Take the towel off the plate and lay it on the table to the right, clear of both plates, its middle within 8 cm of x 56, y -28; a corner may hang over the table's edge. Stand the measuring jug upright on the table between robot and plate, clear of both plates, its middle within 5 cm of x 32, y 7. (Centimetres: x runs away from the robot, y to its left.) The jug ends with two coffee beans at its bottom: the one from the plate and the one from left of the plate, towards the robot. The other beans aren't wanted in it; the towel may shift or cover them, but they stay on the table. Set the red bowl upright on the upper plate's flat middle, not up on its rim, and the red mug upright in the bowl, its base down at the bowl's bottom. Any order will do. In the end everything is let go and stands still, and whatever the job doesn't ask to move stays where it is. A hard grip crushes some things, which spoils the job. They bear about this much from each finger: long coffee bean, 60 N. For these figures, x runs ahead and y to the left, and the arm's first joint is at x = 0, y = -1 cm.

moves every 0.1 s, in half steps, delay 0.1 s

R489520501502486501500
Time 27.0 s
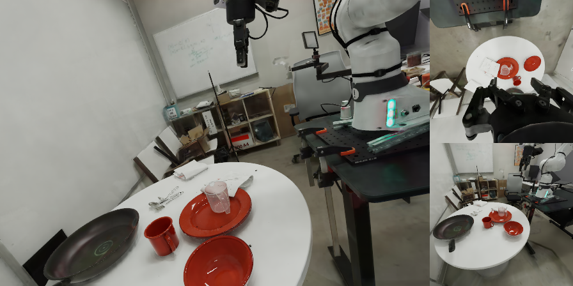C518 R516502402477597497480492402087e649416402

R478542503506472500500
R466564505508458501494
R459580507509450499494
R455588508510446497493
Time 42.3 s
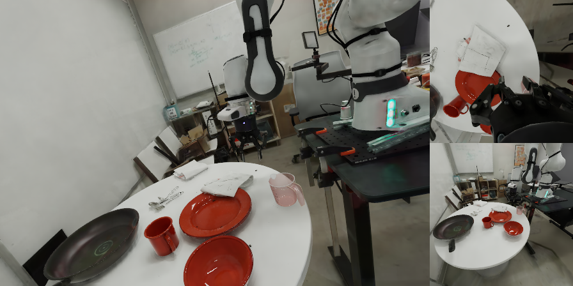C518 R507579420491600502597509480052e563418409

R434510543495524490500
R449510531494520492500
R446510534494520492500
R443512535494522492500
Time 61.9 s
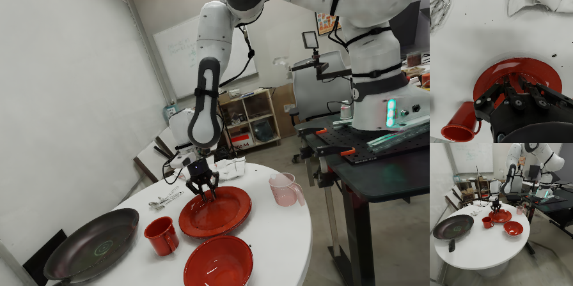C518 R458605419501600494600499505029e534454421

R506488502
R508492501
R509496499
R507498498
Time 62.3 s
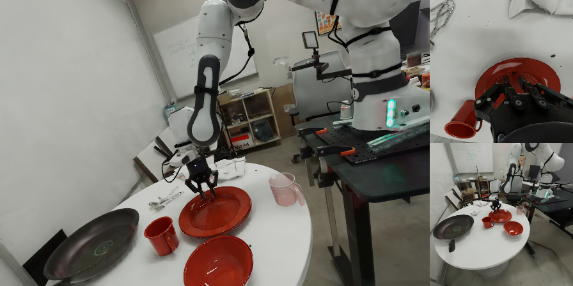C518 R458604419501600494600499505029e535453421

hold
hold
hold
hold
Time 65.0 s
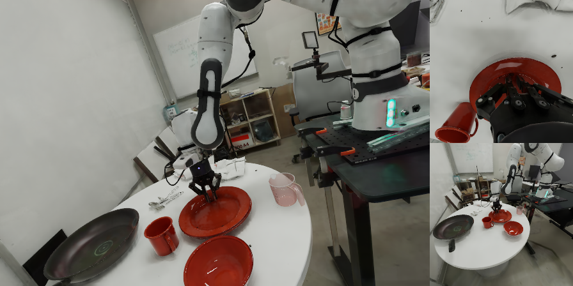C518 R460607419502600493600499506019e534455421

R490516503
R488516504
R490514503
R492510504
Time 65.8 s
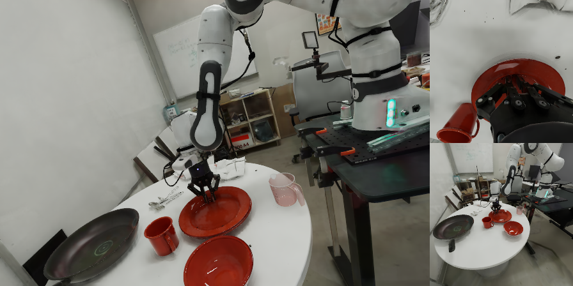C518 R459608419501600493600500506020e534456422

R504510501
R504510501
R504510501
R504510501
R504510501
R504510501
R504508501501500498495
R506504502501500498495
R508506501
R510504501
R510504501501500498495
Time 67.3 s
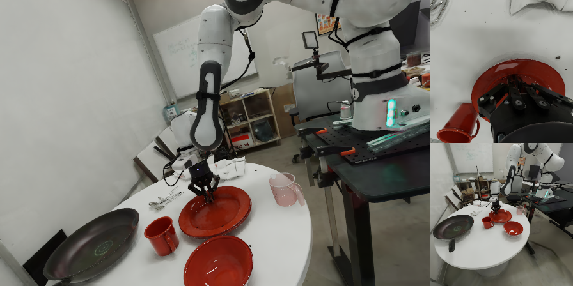C518 R459608419501600494600500507010e534456422

R512476489
R512462483
R514448477
R515450480
R518452485
R520460490
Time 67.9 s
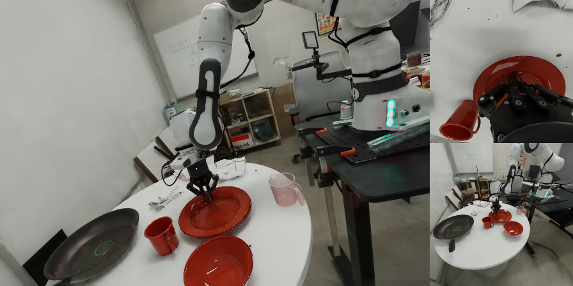C518 R458606418500600493600501508010e534455421

R522466493
R522470493
R522470493
R517472493
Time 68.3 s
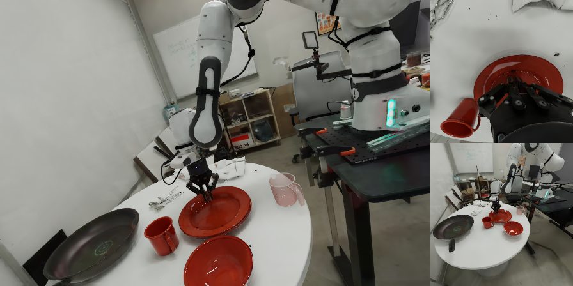C518 R458605417500600493600501508010e535453421

R512476496
R507484498
R504494501
R501502503
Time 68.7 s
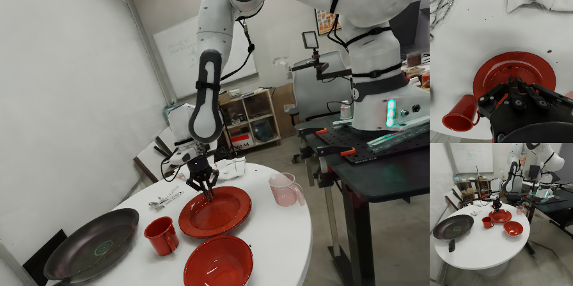C518 R460601416501600494600499507010e536450420

R499508504
R497508503
R495508502
R495508502
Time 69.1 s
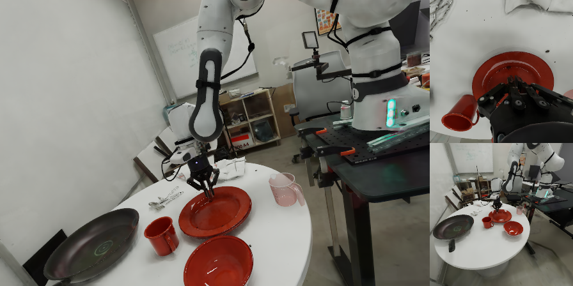C518 R461601416502600494600499507010e536449420

R494508500
R494508500
R494506500
R492506499
R492504499
R492502499
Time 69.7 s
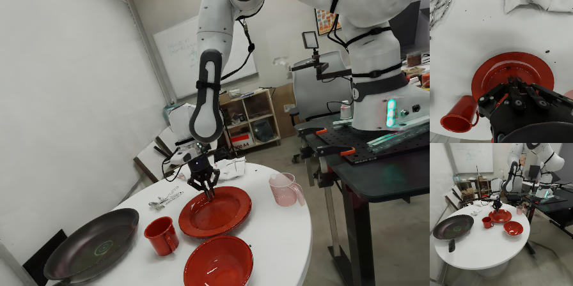C518 R461601416502600494600498506010e536450420

R494502500
hold
hold
hold
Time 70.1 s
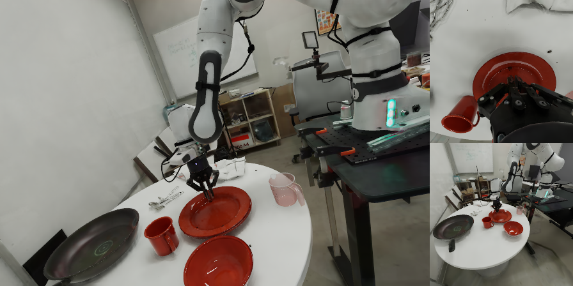C518 R460602416502600494600499506010e536450420

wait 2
R494504511498516499500
R488510523499532497500
R486510521499566496500
R492508512500596494500
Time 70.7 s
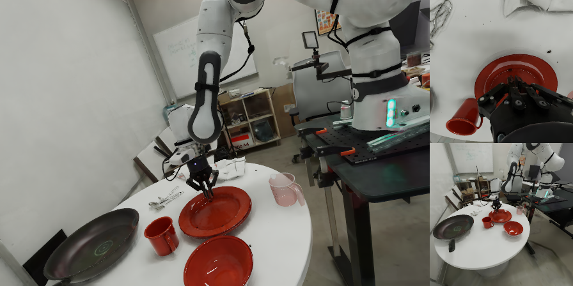C518 R459602418501600494600499498010e535451420

R496506501501614492500
R498502493501622490500
R499500491501626490500
R500498494501628490500
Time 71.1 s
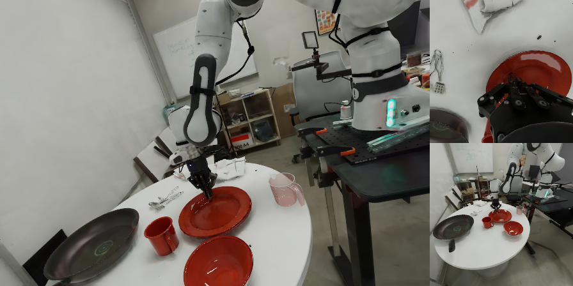C518 R458603420501600494588496453010e534452416

R503500497499630489500
R504500499499630489500
R504510499499594491500
R504522499498556493500
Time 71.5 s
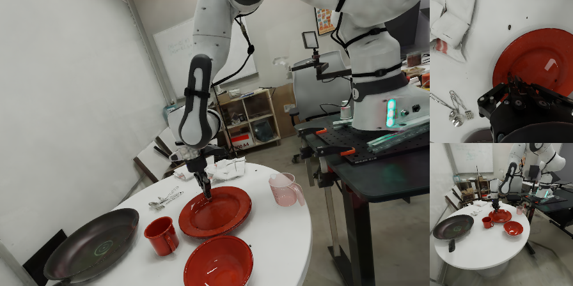C518 R458603419500600494541495409010e534452409

R507526498498528495500
R506528500498514495500
R506524502497508497500
R503518503497506497500
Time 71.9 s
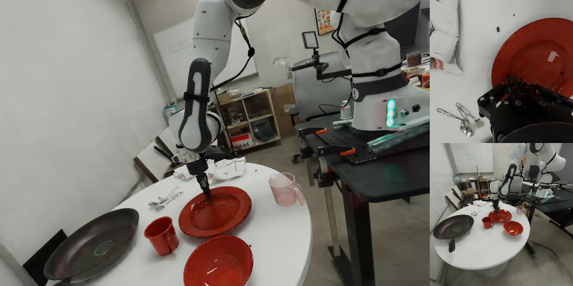C518 R458606419501600494521494402010e533454407

R502514501497506497500
R502510501498506499500
R502508501496506499500
R504508501496506499500
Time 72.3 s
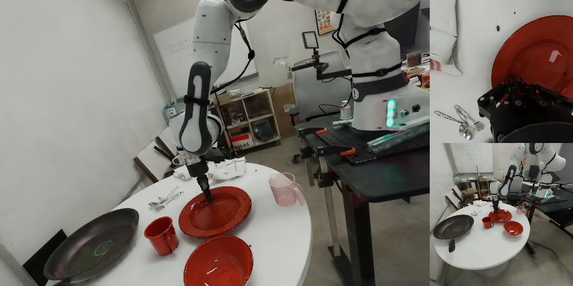C518 R458607419501600494521494402010e532456407

R503506499498506499500
R505506498
R505504493
R506504487
R508504482
R510504478
R510504478
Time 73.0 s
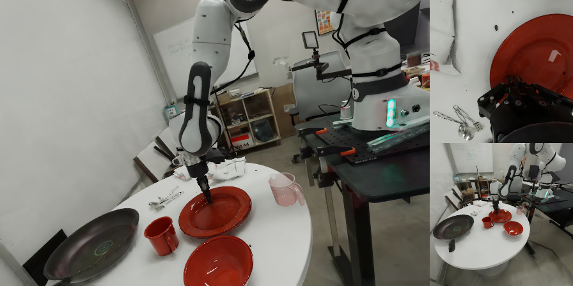C518 R458608418501600494520494402010e532456406

R512502479
R512502485
R512502489
R513492494
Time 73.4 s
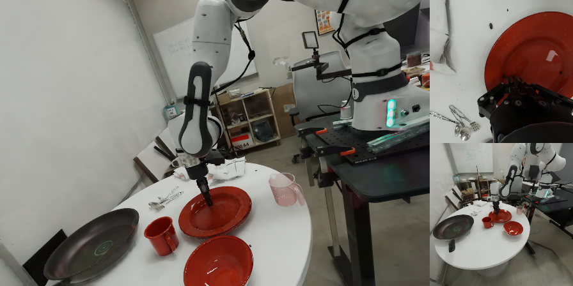C518 R458608415502600494520494402010e532456405

R512484496
R513478498498504499510
R513474500498504499510
R511474506498502499525
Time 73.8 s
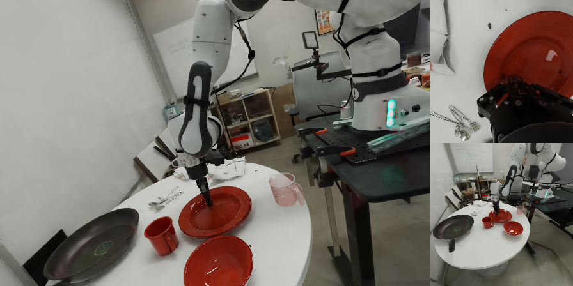C518 R458607415501600494519494402016e532456405

R511476512498502499518
R512480513498502499516
R515484512497502497507
R517486506
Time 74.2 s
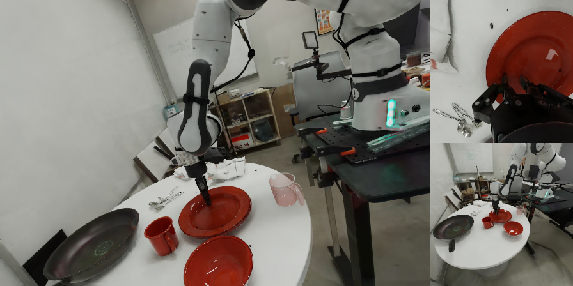C518 R457606416501600495519495402038e532455405

R516486503
R516486501
R516486501
R515486501
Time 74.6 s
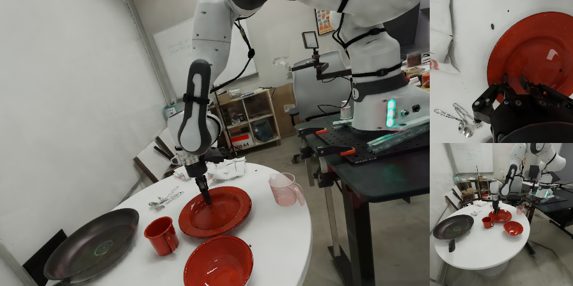C518 R457606416501600495519495402038e532455405

R511488499
R508492496
R504496495
R502500494
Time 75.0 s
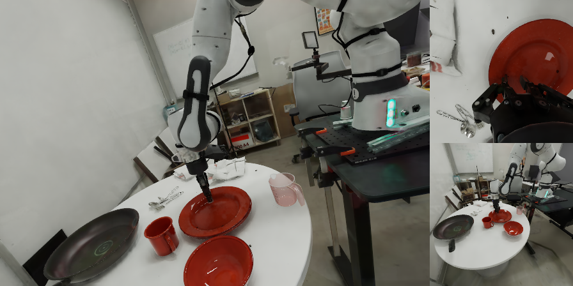C518 R459604417502600493518493402038e533453406

R499504497
R498504499
R497504501
R497504501
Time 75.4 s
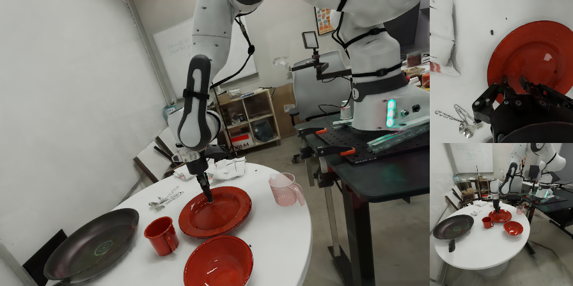C518 R459604416502600493518493402038e533452406

R497504501
R496504501
R496504501
R496504501
R496504501
R493500514501486503485
R491498526501474503485
R489498532501472504488
R491498526500438506500
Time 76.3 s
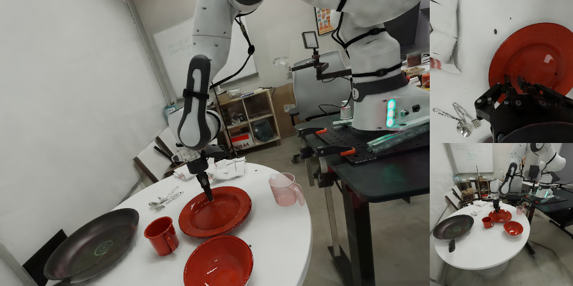C518 R459604418502600493525492403024e533452408

R492498518499404508500
R492500510501378509500
R492498506501368511500
R490498503500362513500
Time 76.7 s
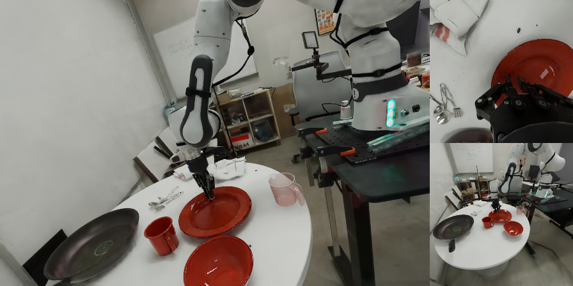C518 R459604420503600492565492424022e534452414

R490498503500360513500
R490500503500358513500
R492502504500358513500
R494510500499400510500
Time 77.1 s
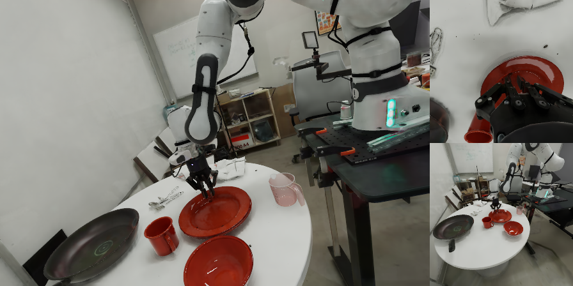C518 R459603420503600493599496485022e535453421

R496520499500442506500
R496524499501472503500
R495526496501486503500
R491524495503492503500
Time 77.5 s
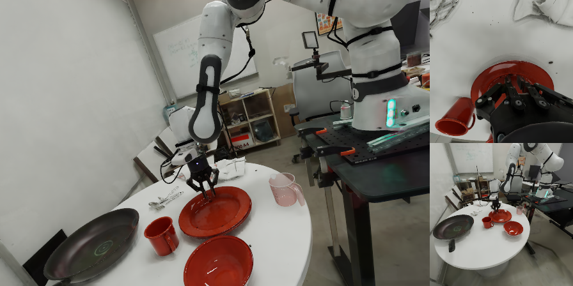C518 R459604421503600492599499516022e536453426

R488522498503494503500
R485520499503496503500
R485518499502496505500
R485516499502496505500
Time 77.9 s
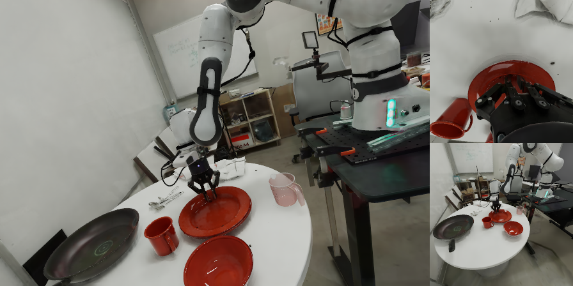C518 R460606421503600492598498518022e535455426

R487516500502496505500
R485514499502496505500
R485514499502496505500
R485514499502498505500
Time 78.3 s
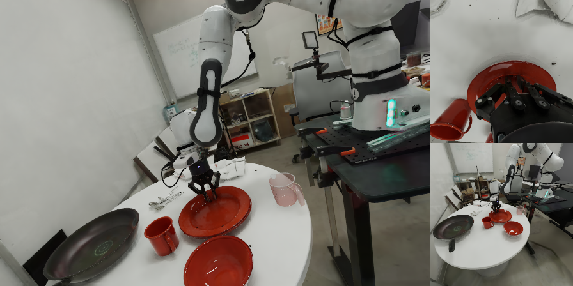C518 R460607420504600492598498519022e535456426

R485514499502498505500
R485514499502498505500
R487512500502498505500
R487512500504498506500
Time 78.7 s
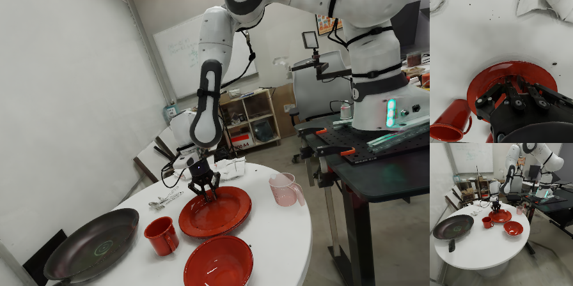C518 R460607420504600492598498519023e535456426

R487510500504498506500
R487510500504498506500
R489510501
R491508501
R496506501
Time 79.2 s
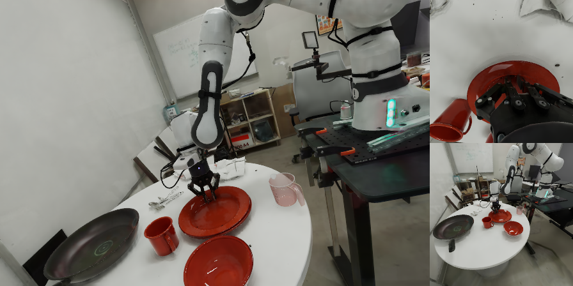C518 R459608420502600493598500521023e534457426

R496506501
R497506501
R497506501
R497506501
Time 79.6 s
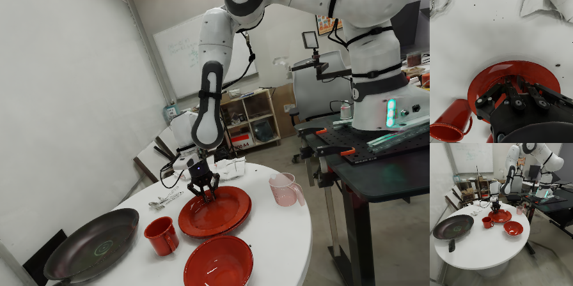C518 R458608420501600493598500520023e534457426

R499506502
R499506502
R500506500
R502506501
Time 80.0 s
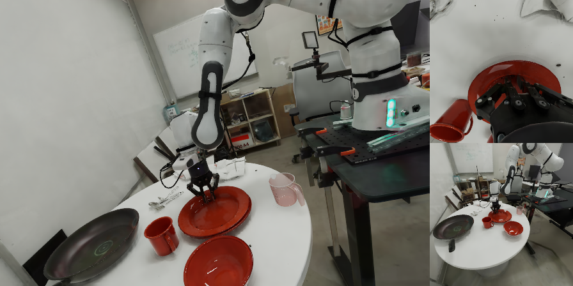C518 R458608420501600493598500520023e534457426

R502506501
R502506501
R502506501
R499502504500500500494
R495498507500500500494
R495500507
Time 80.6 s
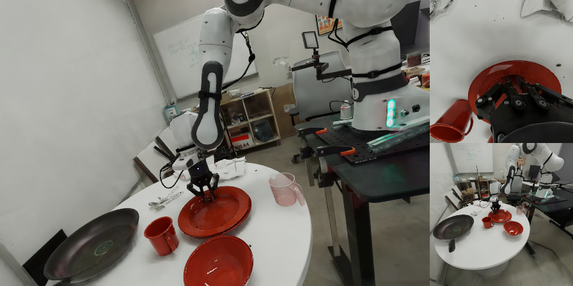C518 R458608420501600494598500520021e534457426

R498500506
R501502504
R501502504
R501504504499500497495
R501504504499500497495
